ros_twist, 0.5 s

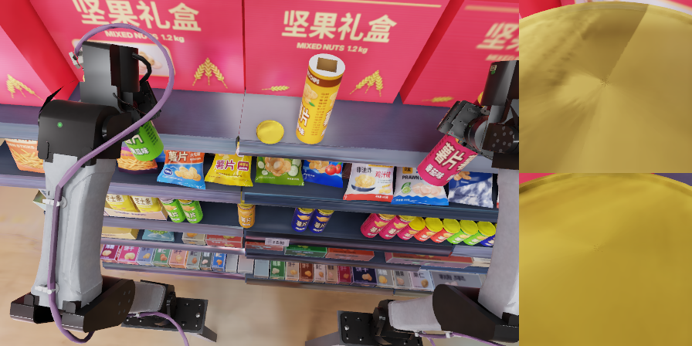R 319 -356 764, 66 -45 -61, -57 -82 -1, 68. L 314 335 772, 72 43 -54, 53 -85 3, 68. Camera -85 46 1173, 55 2 -84, 7 -100 2

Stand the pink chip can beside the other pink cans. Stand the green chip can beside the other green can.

right_twist: {linear: {x: -0.037, y: 0.016, z: -0.128}, angular: {x: 0.07, y: 0.13, z: 0.18}}
right_gripper: {position: 0.058}
left_twist: {linear: {x: -0.033, y: -0.032, z: -0.128}, angular: {x: -0.06, y: 0.12, z: -0.14}}
left_gripper: {position: 0.058}
